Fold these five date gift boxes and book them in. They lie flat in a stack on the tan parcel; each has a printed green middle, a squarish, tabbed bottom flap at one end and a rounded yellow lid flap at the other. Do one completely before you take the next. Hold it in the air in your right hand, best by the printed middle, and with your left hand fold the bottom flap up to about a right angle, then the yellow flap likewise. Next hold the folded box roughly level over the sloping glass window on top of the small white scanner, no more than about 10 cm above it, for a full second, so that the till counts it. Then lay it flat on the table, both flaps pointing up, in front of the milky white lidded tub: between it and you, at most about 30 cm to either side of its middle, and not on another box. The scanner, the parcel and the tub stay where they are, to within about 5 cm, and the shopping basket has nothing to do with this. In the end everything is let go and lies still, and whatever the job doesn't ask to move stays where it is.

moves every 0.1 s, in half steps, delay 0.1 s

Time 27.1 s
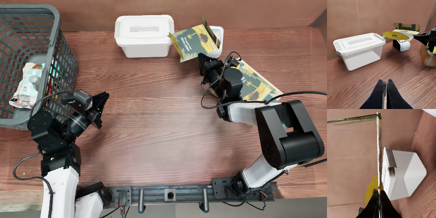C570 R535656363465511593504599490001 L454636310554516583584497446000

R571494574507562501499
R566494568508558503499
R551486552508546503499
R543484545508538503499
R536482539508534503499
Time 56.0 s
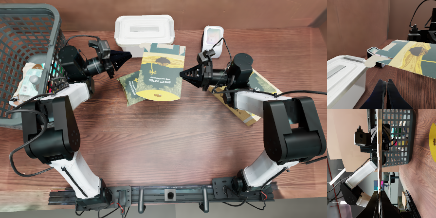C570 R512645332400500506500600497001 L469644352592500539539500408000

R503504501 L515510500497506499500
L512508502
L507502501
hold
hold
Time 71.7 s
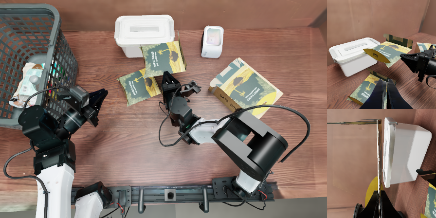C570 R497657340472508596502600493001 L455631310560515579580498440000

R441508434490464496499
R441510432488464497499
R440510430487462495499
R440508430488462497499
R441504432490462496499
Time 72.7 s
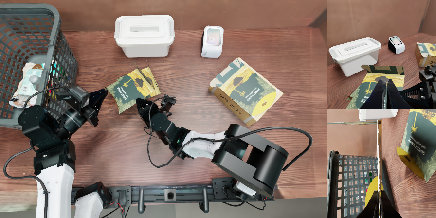C570 R473666317438526574518596481001 L455631310560515579580498440000

R428488437493462499499
R429494435491462495499
R431500434492462492499
R431506436494462492499
R436522442494466492499
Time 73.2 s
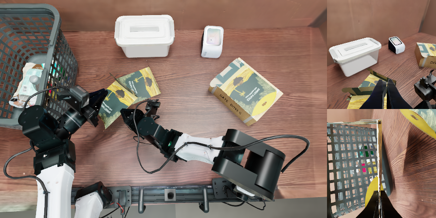C570 R458665305425532558524595479001 L455631310560515579580498440000

R444538450496468491499
R457552464496476491499
R468556477497482493499
R481536486500486496499
R488528492502490499499
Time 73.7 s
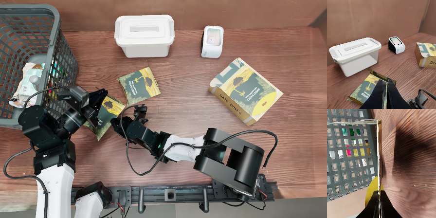C570 R449676299419538545532592479001 L455631310560515579580498440000

R489520494503492501499
R490526496502494499499
R494526496501494497499
R494518496502494499499
R492514497502494499499
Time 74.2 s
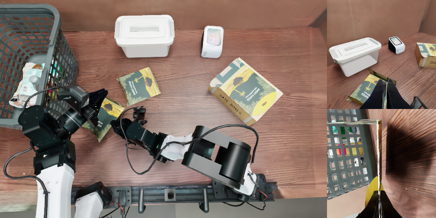C570 R448680299419537545532593480001 L455631310560515579580498440000

R492514497502494499499
R494514496502494499499
R494516496502494499499
R496510495502494499499
R496506495502494499499
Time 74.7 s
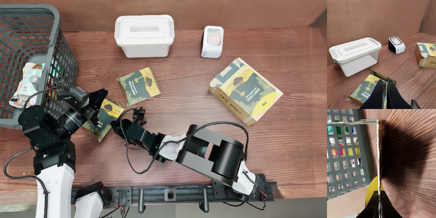C570 R447683299419537545531593480001 L455631310560515579580498440000

R498502494501494497499
R498502496
R498502496
R500502496
R500504496
hold
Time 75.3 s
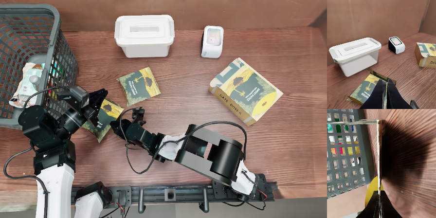C570 R446683299418537544531593481001 L455631310560515579580499440000

hold
hold
R501502497500498500519
R501502497500498500519
R503508497495500493515
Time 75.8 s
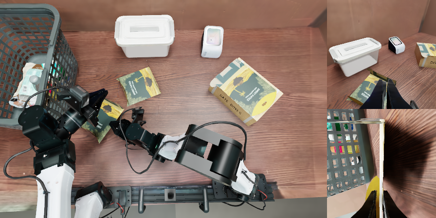C570 R446684298417537543532593482013 L455631310560515579580499440000

R504512500493502488500
R503510503486502482508
R496498506483504481506
R493488505481504480509
R494484507480506478506
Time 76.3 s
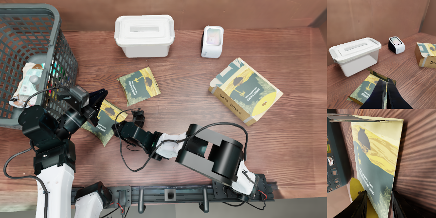C570 R448693297428559536552581473031 L455631310560515579580499440000

R508486499485506485500
R520486491489506494500
R531474487494506501500
R537460484498506505500
R535428485504506514500
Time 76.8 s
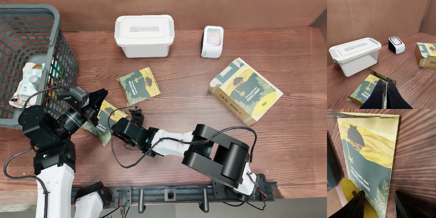C570 R450692295433568531560574468033 L455631310560515579580499440000

R528402490509506520500
R520400496509506522500
R517412499509508520500
R517450499505508513500
R515476500503508507500
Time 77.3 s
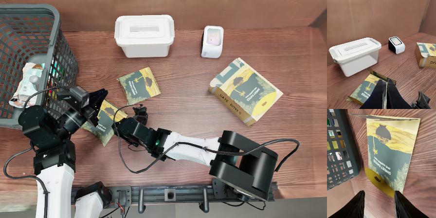C570 R453676293427559534551581471033 L455631310560515579580499440000

R514488503502508504500
R512488502502508504500
R512488502502508504500
R512488503502508504500
R510488502502506504500
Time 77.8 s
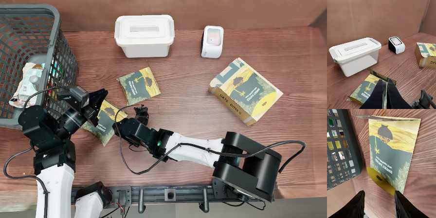C570 R455676293427559535551581470033 L455631310560515579580499440000

R506488504502504504500
R503494501
hold
hold
hold
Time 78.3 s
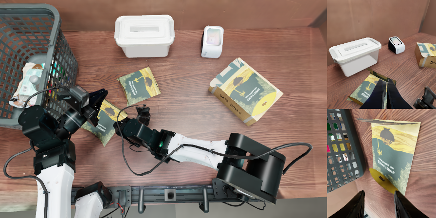C570 R455675293427557537549582470033 L455631310560515579580499440000

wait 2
R511500506501508502500
R524500511504514505500
R548500521505528507500
R565500531508538508500
R575500538508544509505
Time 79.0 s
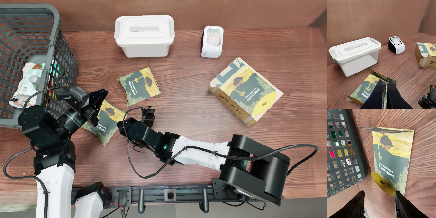C570 R461675295428553546542585468033 L455631310560515579580499440000

R579500543511548511505
R582502544510550509500
R586504544511552506500
R586500544512552508500
R586500544514552507500
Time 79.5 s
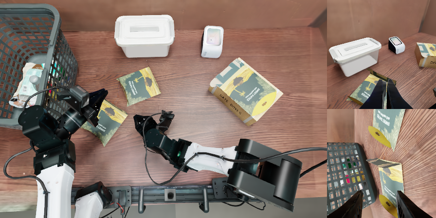C570 R476674302442543569525590465038 L455631310560515579580499440000

R588500543514552507505
R590502544515554505505
R591502546514554503500
R593504545515554500500
R594508543514554498500
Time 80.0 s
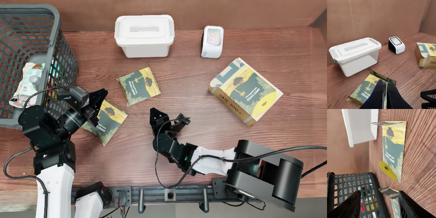C570 R490672308461532586509594469042 L455631310560515579580499440000

R599514545514556496500
R602520546513558495505
R603522543512556493505
R602520539513556490500
R601518538513556490500
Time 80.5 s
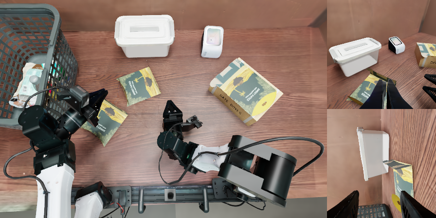C570 R506671315490522597497597478047 L455631310560515579580499440000

R601518538512556488500
R599514538512556488500
R596512537512556488505
R589506536513556490505
R584504538513554490500
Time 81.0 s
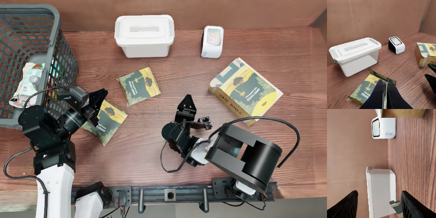C570 R526672323527512595496599489051 L455631310560515579580499440000

R583502536513554490500
R578506536507550486500
R570506531505544485500
R552506526503534486500
R540510522496528484500
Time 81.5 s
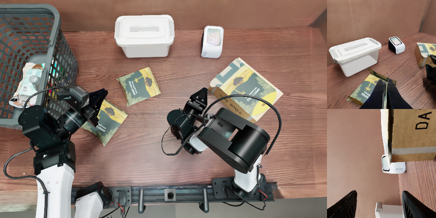C570 R539671329553503585493600501051 L455631310560515579580499440000

R532514523490522482500
R522510521493516490500
R519512520494514492500
R515512520494512492500
R516512522495512493500
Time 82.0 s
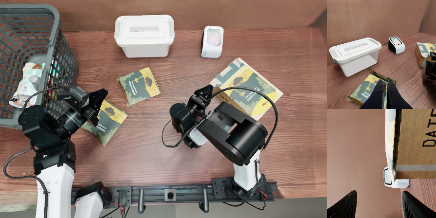C570 R545670332563501578497600501051 L455631310560515579580499440000

R516514522494510492494
R516514522494510492494
R516516522492510491500
R510516518490508491500
R505514513492506492500
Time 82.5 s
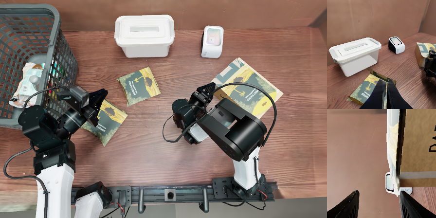C570 R547670334566501575498600500046 L455631310560515579580499440000

R503508512
R503506512
R502510510496502495500
R502512510496502495500
R503512507496502495500
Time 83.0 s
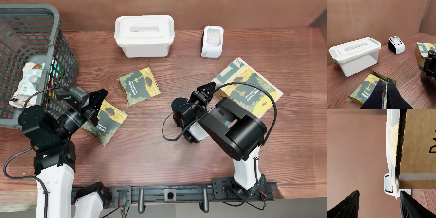C570 R548670335567501574499600500046 L455631310560515579580499440000

R502510506
R502504504
hold
hold
hold
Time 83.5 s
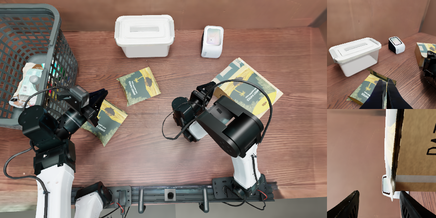C570 R548671335568501574501600499046 L455631310560515579580499440000

R498500501501500502460
R498500501501500502460
R500500500501500502478
hold
hold
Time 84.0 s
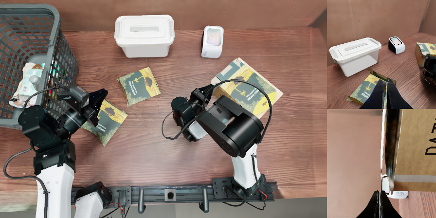C570 R548672335568501574501600498001 L455631310560515579580499440000

hold
R500496500
R500494500
R498494501
R498494501
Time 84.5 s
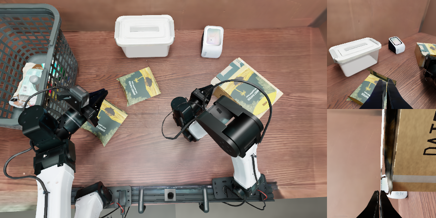C570 R548672335568501574501600498001 L455631310560515579580499440000

R498492501
R498492501
R498494501
hold
hold
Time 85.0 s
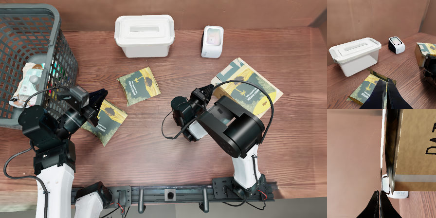C570 R548672335568501574500600498001 L455631310560515579580499440000

hold
R496500495500492500500
R491498489499486503500
R483506481492474497500
R480510474488466497500
R470512471488458497500
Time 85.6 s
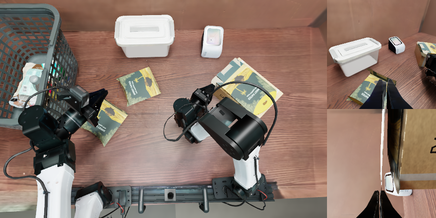C570 R548670334564501577497600501001 L455631310560515579580499440000

R464510472488454498500
R462512473488454497500
R462512473488452497500
R461510471488452497500
R462512473490454496500
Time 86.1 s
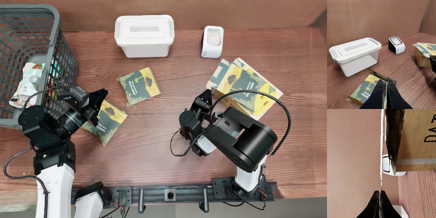C570 R543669329543506590495600496001 L455631310560515579580499440000

R467512479491464495500
R472514481491468493500
R476512480491470493500
R475510478491470495500
R476510480493472494500
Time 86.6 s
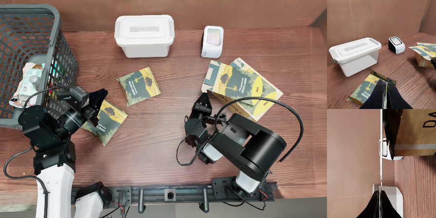C570 R539669325525509596496600492001 L455631310560515579580499440000

R476512480493472494500
R478512479493472494500
R481512480493476494500
R484510483493482494500
R487512486495486493500
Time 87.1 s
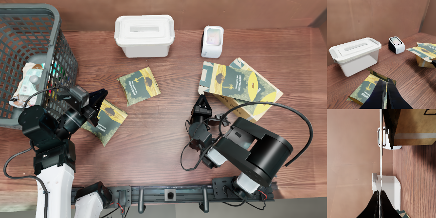C570 R536669324515510598496599490001 L455631310560515579580499440000

R493514488495490493500
R495518489494490492500
R497518488494492492500
R497516488495492493500
R498514490495494493500
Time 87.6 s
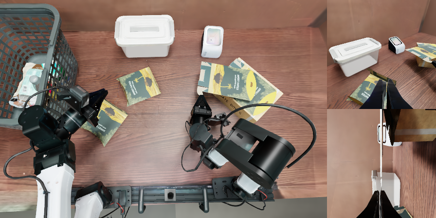C570 R535669323512511599497599490001 L455631310560515579580499440000

R498510494496496495500
R498508496
R499506498
R499506498
R502504499
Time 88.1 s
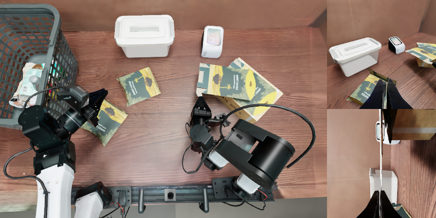C570 R535670322510512599499599488001 L455631310560515579580499440000

R502504499
hold
hold
hold
hold
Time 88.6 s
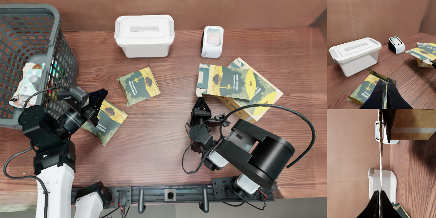C570 R535670322510512599500599488001 L455631310560515579580499440000

R502504499500502500519
R502508499500504500519
R502510499500504500532
R503508501501506502520
R509504501504512505525
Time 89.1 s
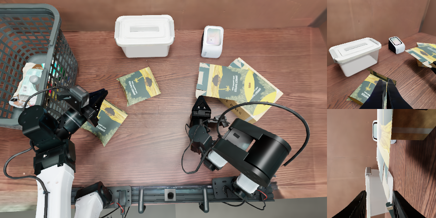C570 R535673322510514598502599486038 L455631310560515579580499440000

R513502499505516507516
R535496491507528506507
R557490485511538506500
R577490482510548504500
R589492480510554502500
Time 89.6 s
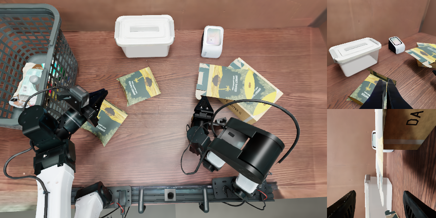C570 R539674320521513597501599487054 L455631310560515579580499440000

R593490489512558502500
R590480497518556506500
R566478502516544506500
R552482510513538505500
R545482518513534505500
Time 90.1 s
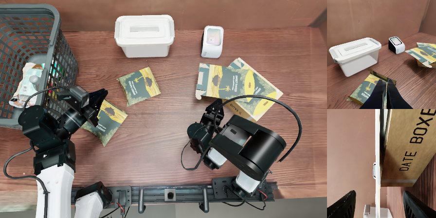C570 R553674318546510588501599488054 L455631310560515579580499440000

R544480521514532507500
R530486513510522504500
R521488515509518505492
R518490516508516503492
R518488521509514505500
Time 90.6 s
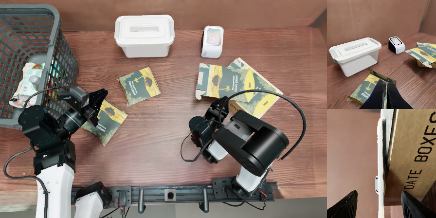C570 R559673321558508581499600491047 L455631310560515579580499440000

R516488517508512503500
R514488518505512502500
R512490519505510502500
R511488521505510502500
R508490518505508502500
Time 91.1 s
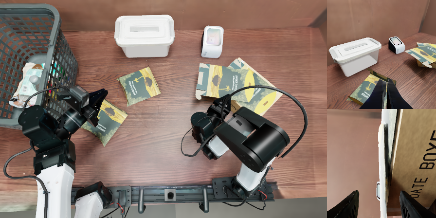C570 R562673322561507579498600492047 L455631310560515579580499440000

R504490516505506502500
R503492512503504503500
R500492511503504503500
R500492511506504504500
R499488513509504507500
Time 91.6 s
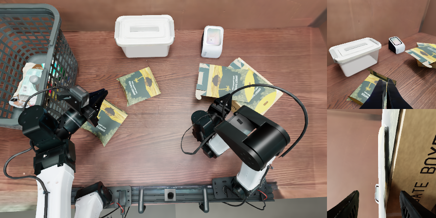C570 R563673323562507578499600492047 L455631310560515579580499440000

R501490508506504504500
R502498504
hold
hold
hold
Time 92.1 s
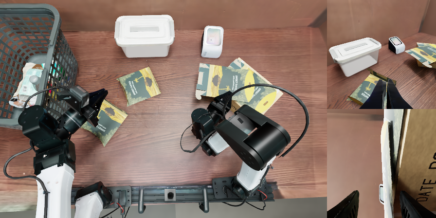C570 R562671325563506577497600495047 L455631310560515579580499440000

hold
R502500499500500500460
R502500499500500500460
R502500499500500500477
hold
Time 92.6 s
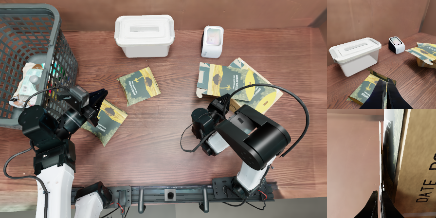C570 R563671325563506577497600495003 L455631310560515579580499440000

hold
hold
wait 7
R498488501499494498499
R495476504499488498499
R491458510497472497499
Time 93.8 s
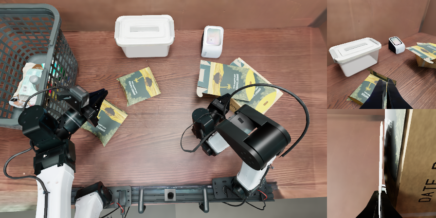C570 R563671325563506578496600496002 L455631310560515579580499440000

R484436518497460499499
R467444525500448500499
R451464527498442496499
R444486526495438493499
R439484526498436494499
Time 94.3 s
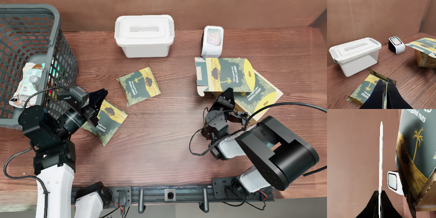C570 R561662328545506589497600495002 L455631310560515579580499440000

R437478525501436497499
R433478522502434499499
R431478521502432499499
R429476517503432501499
R426478514502432499499
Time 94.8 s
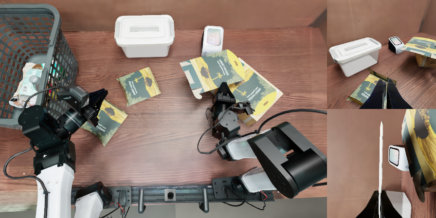C570 R554659333510506599499600494002 L455631310560515579580499440000

R425480512502430499499
R425478512504430500499
R422472511505430502499
R419464515507430501499
R419462515510430502499
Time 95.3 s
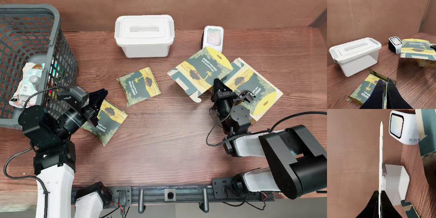C570 R546659337476509597501600491002 L455631310560515579580499440000

R423458513510430502499
R423468509507430501499
R426470505505430502499
R428472505505430502499
R432472503505430502499 L516506502502504499500
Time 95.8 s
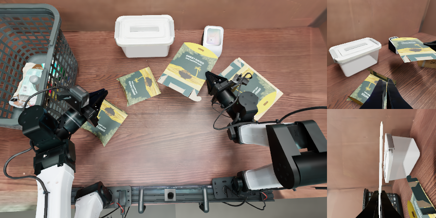C570 R537655341446505584501600494002 L455631310560515579580499440000

R433472500507430501499 L531514502503506497500
R434472498507432501499 L549530503502512495500
R438472496507432501499 L560542503496514491500
R442470496505434502499 L563548506493514490500
R446472495505434502499 L563548506493514490500
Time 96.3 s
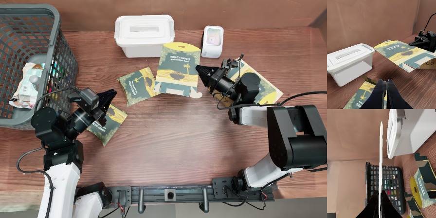C570 R526652345417504556501600495002 L465633310567508574574504432000

R447470494507434501499 L563550506493514490500
R451472493507438501499 L561550505493512488500
R464476487507452501499 L543540504492506491500
R470478485505458502499 L536536504490506491500
R471482488505460502499 L535530505492506492500
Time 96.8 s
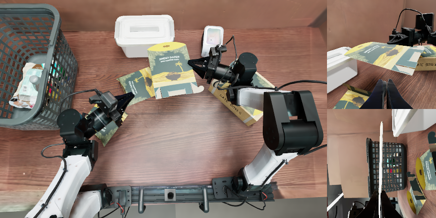C570 R520649347405502531501600496002 L475639311574504567567503426000

R471482493505462502499 L536532504492506492500
R475484491504466500499 L531532502491506495500
R480484489503474501499 L522524501491502495500
R480482489507476501499 L520522500492502497500
R481484491505478502499 L520520500494502496500
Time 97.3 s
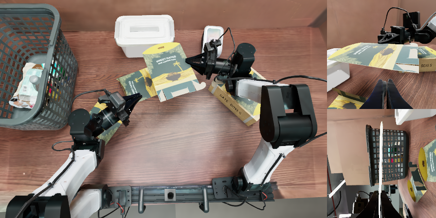C570 R518648348401501516500600496002 L481642311577501563563502423000

R479486492504478500499 L520522500494504496500
R478488490503478501499 L520522500494504496500
R476486490507478501499 L520522500492504497500
R479486492505480502499 L519520498492502497500
R483486490505482502499 L513516499492500497500
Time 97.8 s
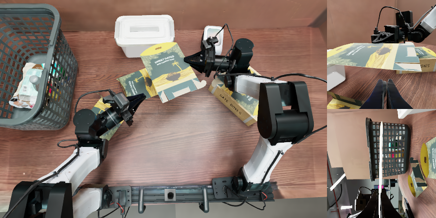C570 R516647348400501509500600496002 L484643311579500561561502421000

R487488490503486501499 L508514499495500498500
R487488490503488501499 L506514499495500498500
R488488492504490500499 L506514499493500499500
R488488492504490500499 L506514499493500499500
R488490492504492500499 L506512498493500499500
